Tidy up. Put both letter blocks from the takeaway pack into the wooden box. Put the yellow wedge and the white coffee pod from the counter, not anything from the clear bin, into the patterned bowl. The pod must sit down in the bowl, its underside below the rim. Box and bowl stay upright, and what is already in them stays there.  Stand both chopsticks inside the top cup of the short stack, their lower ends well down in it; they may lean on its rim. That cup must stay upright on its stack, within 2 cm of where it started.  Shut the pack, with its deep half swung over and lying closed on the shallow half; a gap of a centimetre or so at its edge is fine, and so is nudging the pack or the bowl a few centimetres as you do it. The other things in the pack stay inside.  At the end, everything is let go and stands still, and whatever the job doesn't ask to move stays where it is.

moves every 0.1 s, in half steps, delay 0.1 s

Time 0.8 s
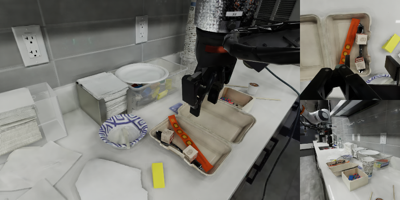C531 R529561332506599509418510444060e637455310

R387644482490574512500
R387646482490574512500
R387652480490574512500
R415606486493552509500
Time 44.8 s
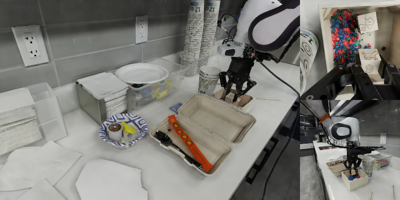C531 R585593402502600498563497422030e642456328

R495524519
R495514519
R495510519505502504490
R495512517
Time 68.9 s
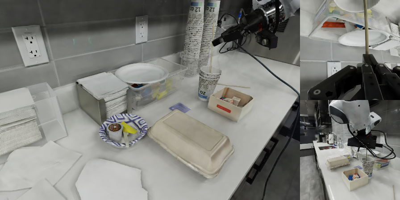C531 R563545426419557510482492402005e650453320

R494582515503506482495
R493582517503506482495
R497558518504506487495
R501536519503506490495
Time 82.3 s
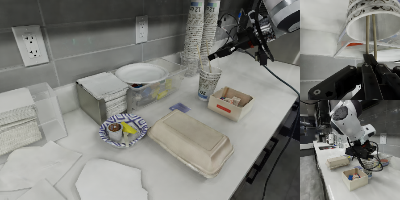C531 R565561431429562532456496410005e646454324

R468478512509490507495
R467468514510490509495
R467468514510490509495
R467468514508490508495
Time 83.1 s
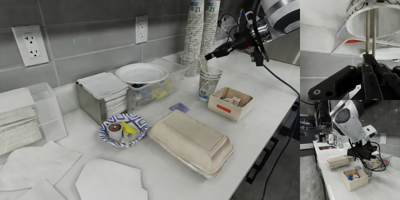C531 R562558433425559532460498408005e644455326

R498504501
R500504500
hold
hold
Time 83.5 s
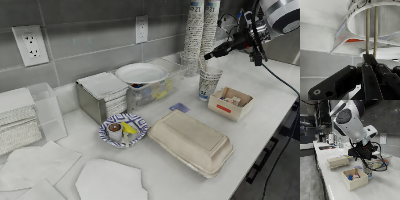C531 R561559433425559531460498408005e644455326

hold
hold
R501498498500502500535
R501498498500502500535
R501498498500502500533
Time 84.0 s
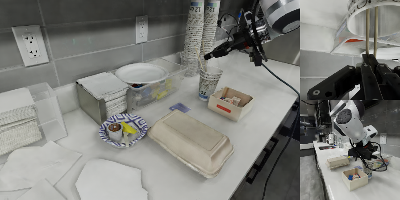C531 R561559433425559531460498408017e644455326

R502500499500500500523
R502500499501500498513
hold
hold
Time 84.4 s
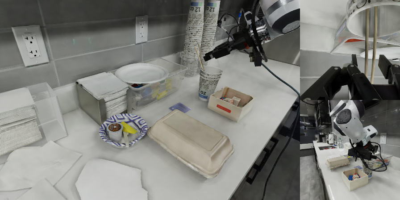C531 R561559433425559531460498408040e644455326

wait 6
R522482490
R541466480
R563450468
R580438458
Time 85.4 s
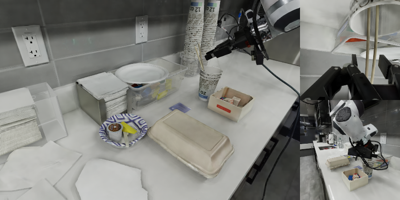C531 R564556433426560532461501408040e647454323

R590434453
R590432447495502505500
R566454452495500505500
R539474459494500507500
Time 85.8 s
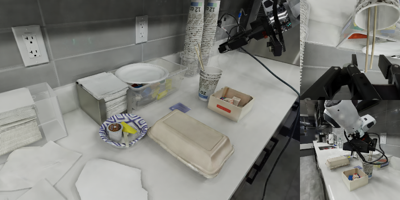C531 R576546430427560534459502409040e655452315

R518494468492498506500
R507506475493498504500
R503510482493498502500
R502508484493498504500
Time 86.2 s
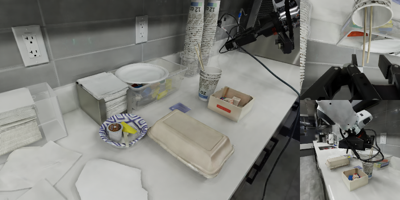C531 R578545427427559534459501409040e659452311

R501502488495498503500
R502498492
R503496497
R501496498
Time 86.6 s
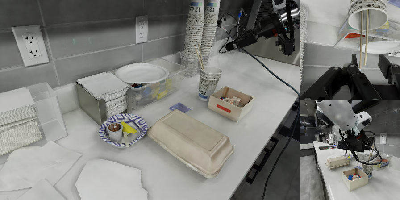C531 R578546426426559532460499408040e660452311

hold
hold
hold
hold
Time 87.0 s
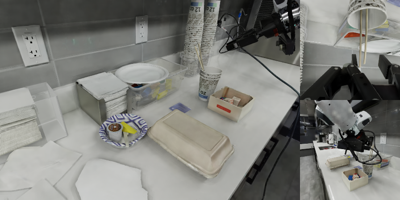C531 R578545426426559532460499408040e660452310

hold
hold
hold
hold
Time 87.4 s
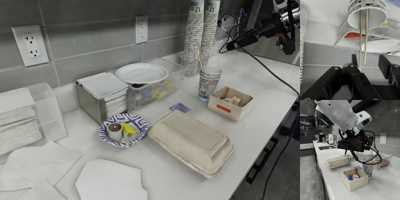C531 R578545426426559532460499408040e660452310

hold
hold
hold
hold
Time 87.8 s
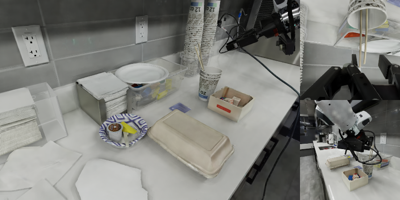C531 R578545426426559532460499408040e660452310

hold
hold
hold
hold
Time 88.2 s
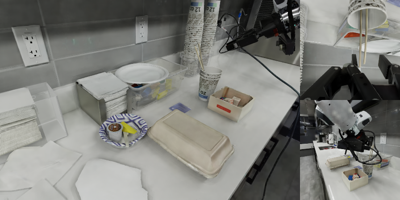C531 R578545426426559532460499408040e660452310

done
